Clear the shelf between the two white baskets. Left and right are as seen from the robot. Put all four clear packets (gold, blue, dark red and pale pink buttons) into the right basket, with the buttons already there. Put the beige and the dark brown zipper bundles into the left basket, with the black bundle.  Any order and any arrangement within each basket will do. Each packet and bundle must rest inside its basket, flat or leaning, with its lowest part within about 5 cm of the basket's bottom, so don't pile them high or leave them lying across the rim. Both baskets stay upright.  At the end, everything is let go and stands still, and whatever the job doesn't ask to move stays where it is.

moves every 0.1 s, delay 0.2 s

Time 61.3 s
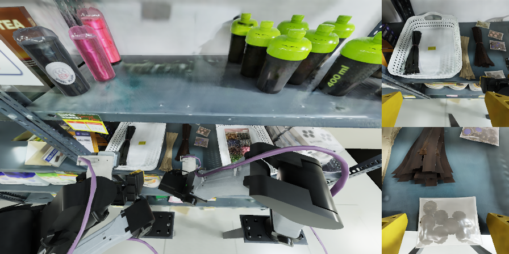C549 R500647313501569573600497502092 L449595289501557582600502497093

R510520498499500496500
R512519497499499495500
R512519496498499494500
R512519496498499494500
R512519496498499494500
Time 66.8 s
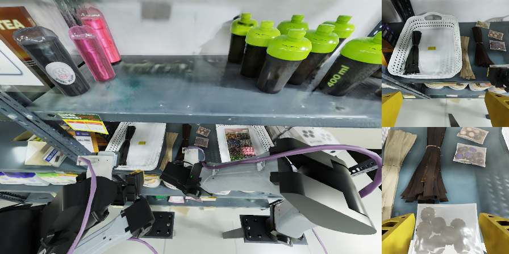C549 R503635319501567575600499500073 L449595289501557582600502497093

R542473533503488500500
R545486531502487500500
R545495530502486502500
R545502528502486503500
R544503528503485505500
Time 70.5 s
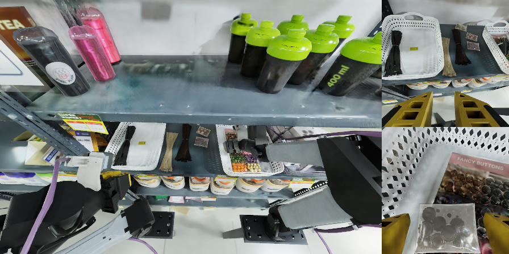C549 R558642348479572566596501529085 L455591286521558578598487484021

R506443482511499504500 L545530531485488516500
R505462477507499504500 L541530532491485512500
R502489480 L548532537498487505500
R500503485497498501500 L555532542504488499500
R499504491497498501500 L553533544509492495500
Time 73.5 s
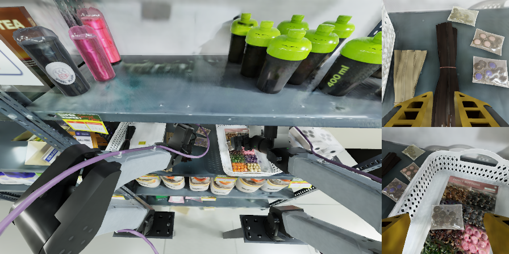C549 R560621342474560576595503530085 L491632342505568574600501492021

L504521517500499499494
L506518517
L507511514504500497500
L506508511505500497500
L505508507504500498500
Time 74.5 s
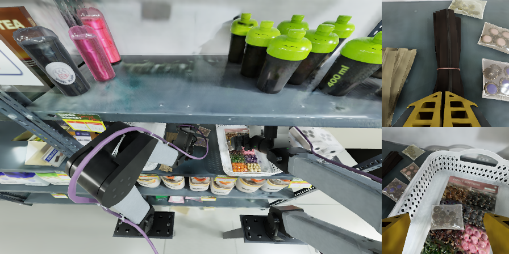C549 R560621342474560576595503530085 L493644349506566575600499494000

L494514480495500503500
L494515473494500504500
L492514466493499504500
L491515460492499504500
L490515457492498504500
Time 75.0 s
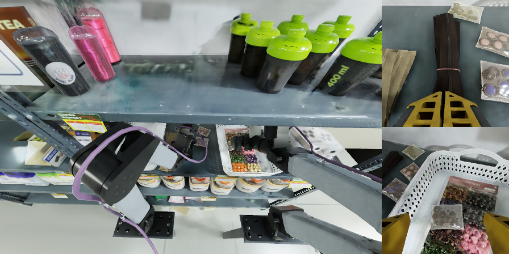C549 R560621342474560576595503530085 L493644348507562578600497493000

L490515457492498504500
L489515460492498504500
L488514463492497504500
L488514469492497505500
L488514473492497505500
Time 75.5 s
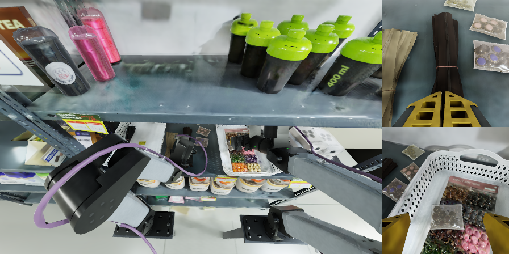C549 R560621342474560576595503530085 L493644337509562578600497491000

L489499479492497505500
L489484483492497505500
L493486504489498505540
L501491529487499504540
L505500539487501504540
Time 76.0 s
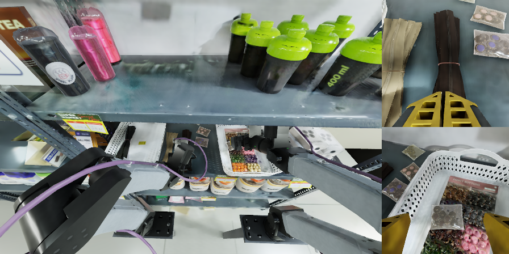C549 R560621342474560576595503530085 L491642331507565576600498492008

L505506534487504504521
L505505515490505503513
L505502505493505502500
L504500498495504501500
L503499498496502501500
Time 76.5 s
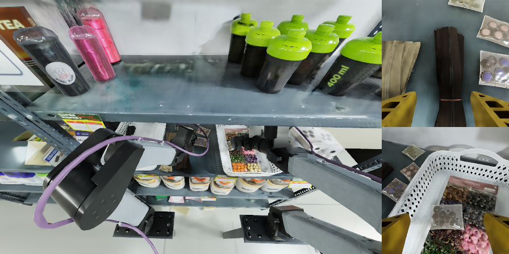C549 R560621342474560576595503530085 L492641345505573569600500493060

L502498500497501501500
L501497501
L501497501
hold
hold
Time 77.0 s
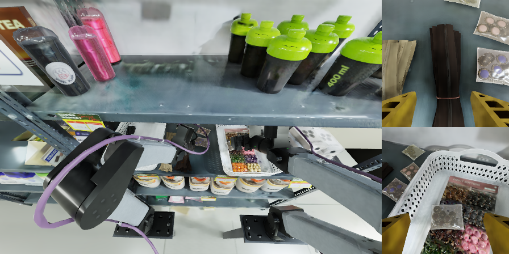C549 R560621342474560576595503530085 L493641344507575566600500490060

hold
hold
L501498501
L501498502
L501498501
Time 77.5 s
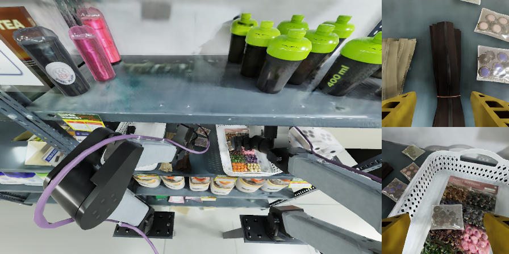C549 R560621342474560576595503530085 L493641344506576565600501490060

L500499501
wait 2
L506502507502502500500
L512504514503505500500
L512510514504505499500
L510513512504504498500
L507513508505502498500
L504515505504501498500
L502515502503501498500
L501516499
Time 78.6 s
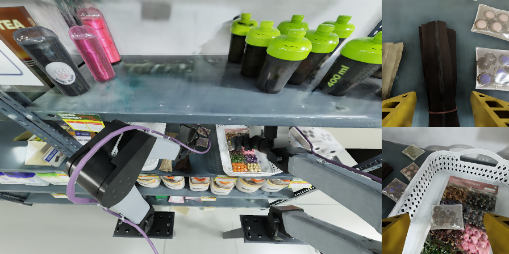C549 R560621342474560576595503530085 L495646347508575565599501486060

L500512498502501499495
L499509498501501499495
L498509495500501500490
L497509494500500500490
L497509494500500500490
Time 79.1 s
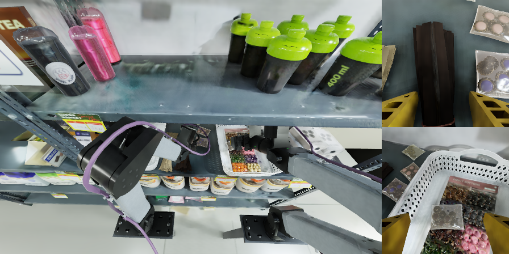C549 R560621342474560576595503530085 L496648349509573567599500486054

L497509494499500501490
L497509494499500501490
L497509494498500501490
L497509494497500502490
L497509494497500502495
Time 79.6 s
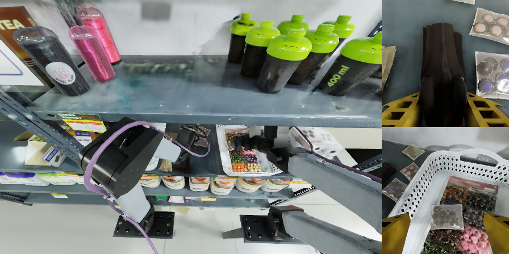C549 R560621342474560576595503530085 L496648349510572569599499486039

L497509494497500502495
L497509494496500502495
L497509493496500502505
L497509493496500502500
L497509493496500502500
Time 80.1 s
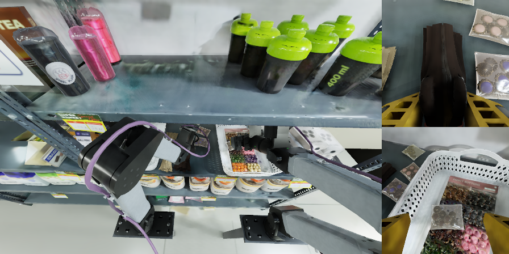C549 R560621342474560576595503530085 L496648349511571569599499486039

L497509493496500502500
L497508493496500502500
L497509493496500502500
L497509493496500502500
L497498492501500501500
L497488490506500500500
L496469488515499499500
L496450488523499498500
L500428497533498496500
L504409509541497493500
L504398517546495491500
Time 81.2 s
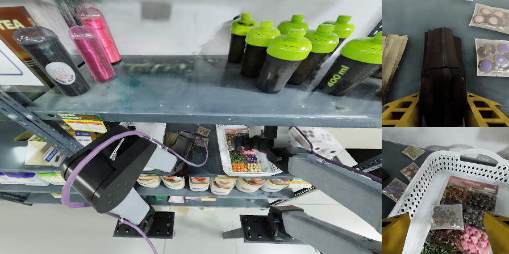C549 R560621342474560576595503530085 L494646342511566574599501485039

L503395518547493491500
L501394517547492492500
L500393514547492492500
L497391510547492493500
L496391506546492494500
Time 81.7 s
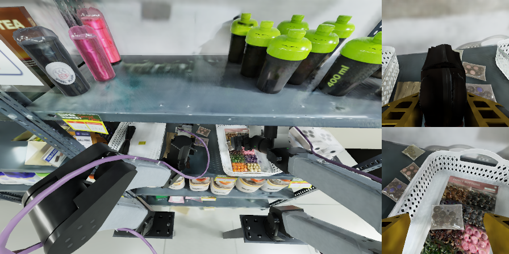C549 R560621342474560576595503530085 L496621345511528595599505487039

L497407502540495501500
L498421499535497507500
L499438498529500515500
L500451498524502522500
L501458498521503527500
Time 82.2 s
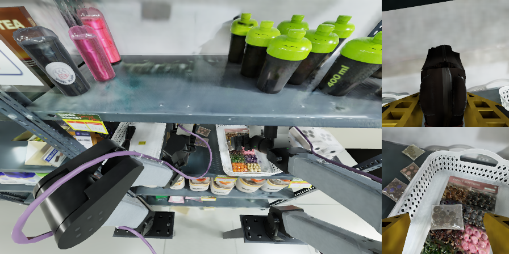C549 R560621342474560576595503530085 L495598348508489599599516494039

L504463496520504530500
L506465495518505529500
L507465493517506526500
L506466492515506523500
L505468492513507521500
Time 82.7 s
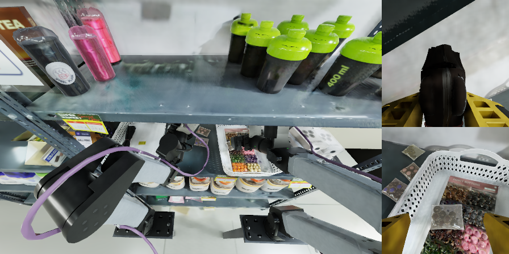C549 R560621342474560576595503530085 L495592350517479596586551496039

L503475493510507521500
L500480494508506521500
L482485495505502514500
L465489494502499508500
L450496494498495495500
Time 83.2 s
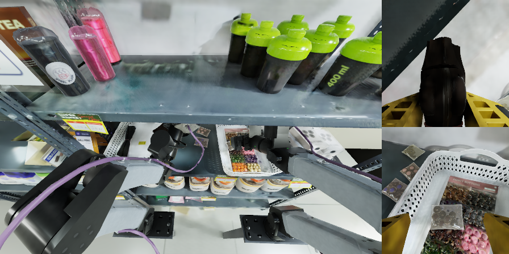C549 R560621342474560576595503530085 L493586349528477593569572497039

L447500494496495485500
L449505495494496474500
L448506496494496467500
L450506495496496463500
L451505494498497461500
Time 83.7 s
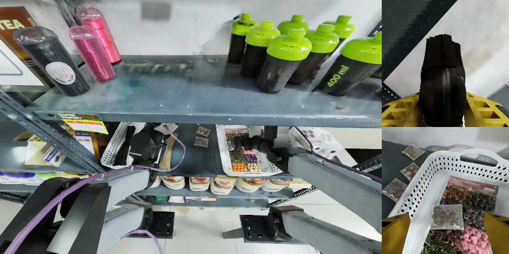C549 R560621342474560576595503530085 L470591349513483598575567501039

L454510493497498461500
L456513493496498461500
L469509495495501466500
L480508497493503472500
L492511500489506477500
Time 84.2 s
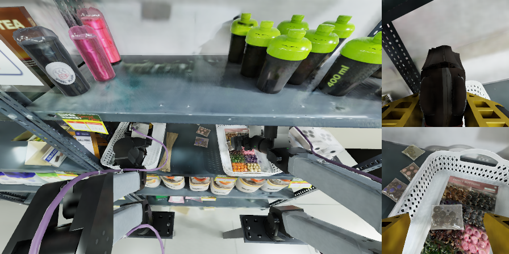C549 R560621342474560576595503530085 L447601346493494600595530508039

L497509501488506481500
L500512508486505485500
L500518513483505488500
L501526520481505491500
L501533524480504493500
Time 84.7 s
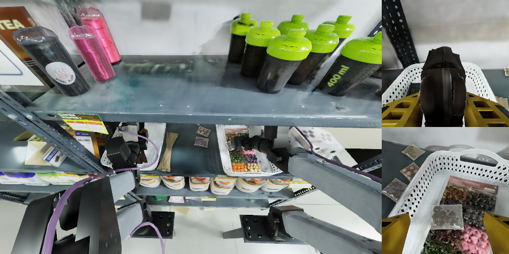C549 R560621342474560576595503530085 L442613345495516599600506504039

L502538527482504496500
L503538528485504499500
L503529527490503502500
L501519525495502503500
L498505522499501504500
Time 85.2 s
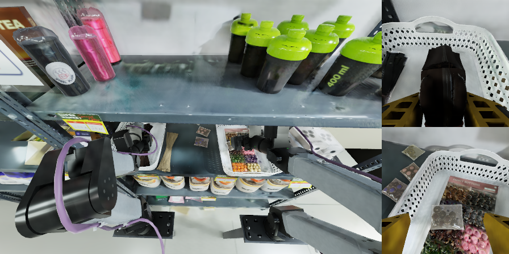C549 R560621342474560576595503530085 L442634351502547588600496500039

L496498521502500504500
L496488520505500504500
L497486517506500503500
L498484514506500503500
L498484514506500503500
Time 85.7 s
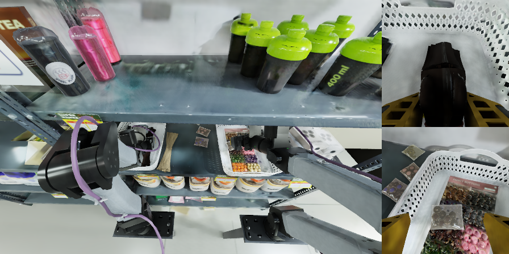C549 R560621342474560576595503530085 L442643354503555583600497499039

L498483513506500503500
L498483513506500503500
L498484512506501503500
L498486510505500502500
L499489507504500501500
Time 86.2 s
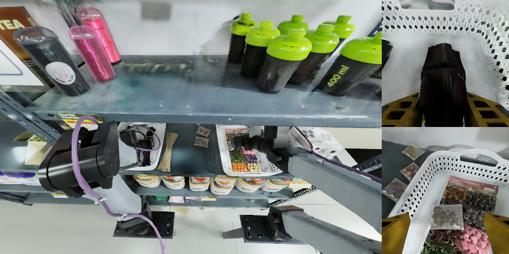C549 R560621342474560576595503530085 L442642355502554584600498499039

L499492504503500501500
L500494503
L499495502
L499496502
L500496501
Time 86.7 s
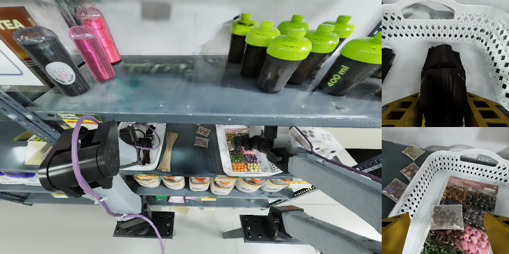C549 R560621342474560576595503530085 L442641357502552585600499499039

L500497501
L500497500
L500498500
L500498500
hold
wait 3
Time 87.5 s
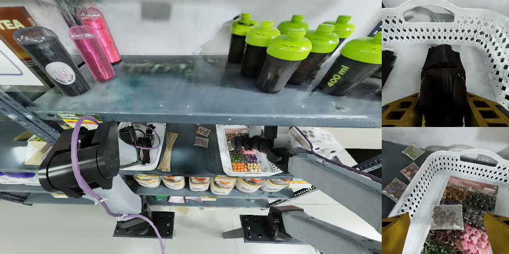C549 R560621342474560576595503530085 L442640358501551586600500499039

hold
hold
L500500500500500500514
L500500500500500500513
L500500500500500500509
hold
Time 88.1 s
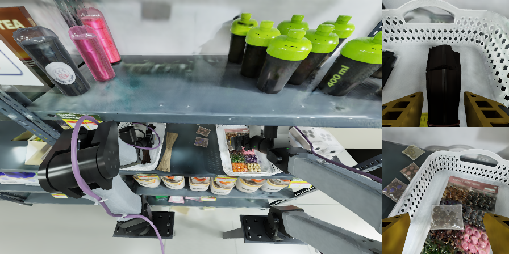C549 R560621342474560576595503530085 L442639358501551586600500499048

hold
hold
L500491499500499500500
L499480499501498500500
L500461498501492501500
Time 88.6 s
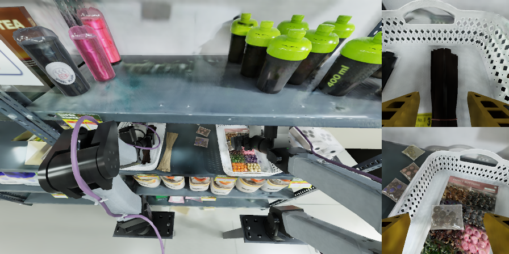C549 R560621342474560576595503530085 L442639358501551586600500499052

L502452495499487500500
L516467484493482497468
L526490474487478494468
L533518465481476492484
L531530461478473493500
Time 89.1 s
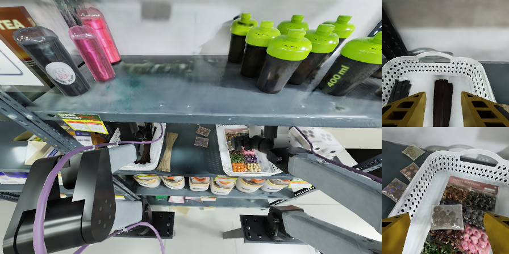C549 R560621342474560576595503530085 L447615360493538592600504506029

L527529457481471495500
L526523455485469497500
L520526452488469498500
L515529451490469500500
L502533456490471502500
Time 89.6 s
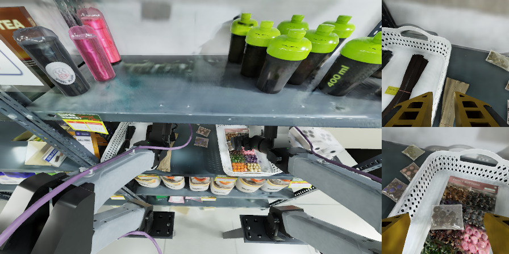C549 R560621342474560576595503530085 L471617348482552583597497523021

L494535461491475504500
L483527472493480506500
L479517481495485506500
L480511488496489507500
L484509490495493507500
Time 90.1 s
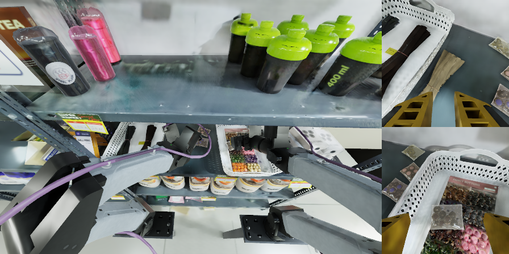C549 R560621342474560576595503530085 L480624338469558575591494541021

L486509491495495507500
L487510491494496508500
L488509492495496507500
L491507493495498506500
L494504495497499504500
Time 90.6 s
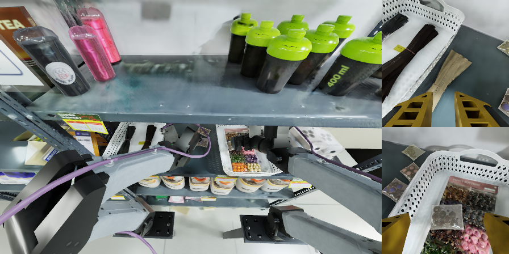C549 R560621342474560576595503530085 L477626336463558572587496548021

L497501497
L499501499
hold
hold
hold
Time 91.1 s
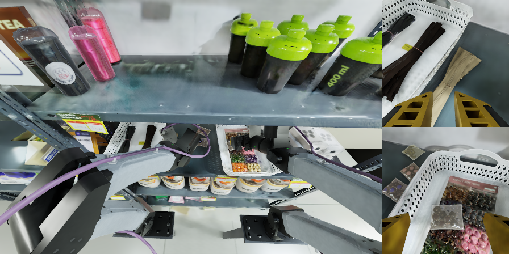C549 R560621342474560576595503530085 L475627334459559570587502550021

L500516509496501498480
L499531516493502496480
L497538516492503494494
L498535514495504491500
L502528508498506492500
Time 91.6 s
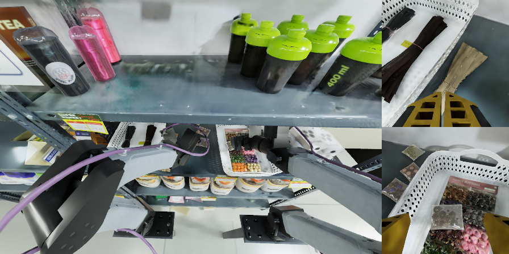C549 R560621342474560576595503530085 L473633336457562565586506551000

L504527504499506494500
L506525502499505496500
L505522502500504496500
L504520501501504496500
L503518500501503496500
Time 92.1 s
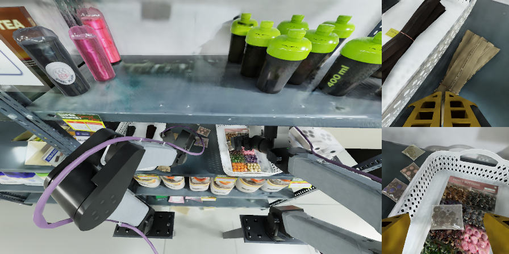C549 R560621342474560576595503530085 L472642338461567563587504550000

L506514499501503497500
L509511497500503497500
L516511493498503498500
L523511490497503497500
L530511489497503497500
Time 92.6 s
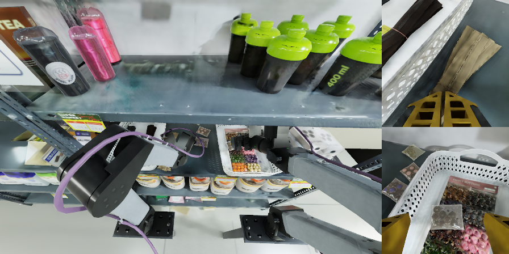C549 R560621342474560576595503530085 L473644340461565566587502550000

L530511488496502497500
L521511487495500498500
L513511487495499499500
L504496488495499499500
L500481489495499500500
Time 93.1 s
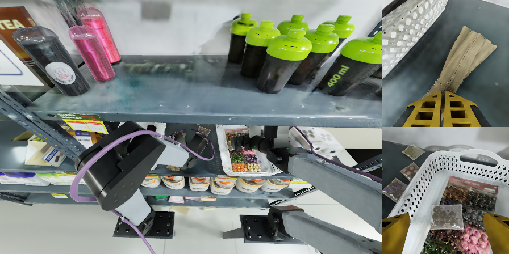C549 R560621342474560576595503530085 L484644339465564568588499547000

L500481495493509500540
L504484502493518498540
L506494505491527498540
L506502506490533499521
L508506506491537499513
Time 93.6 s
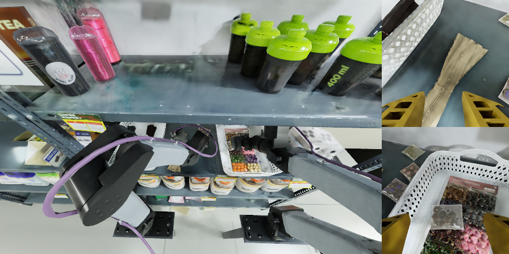C549 R560621342474560576595503530085 L486638339469567567591501541043

L513504508493540497500
L516501507497537496500
L518499506499534495500
L518497503501526495500
L516496503503518495500
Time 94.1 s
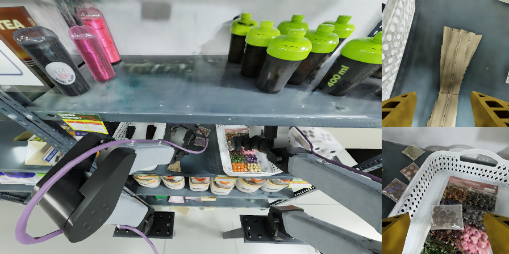C549 R560621342474560576595503530085 L483641341490576564599505509060

L514495501504512495500
L510494501504509495500
L509494501504507495500
L508494501504506495500
L506494502504504495500
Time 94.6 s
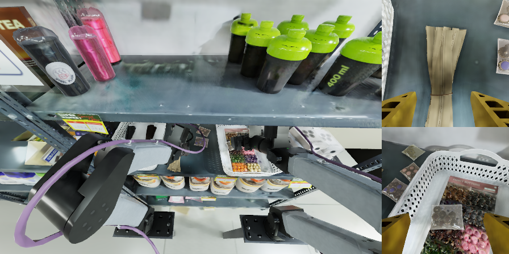C549 R560621342474560576595503530085 L486641341500578563600504494060

L505495503503502496500
L503497503502501498500
L502498502
hold
hold
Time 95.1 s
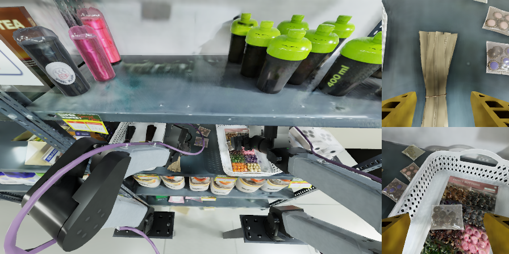C549 R560621342474560576595503530085 L488640341506575565599500490060

hold
L493505502
L488508504
L489515503
L495520501
L500524499
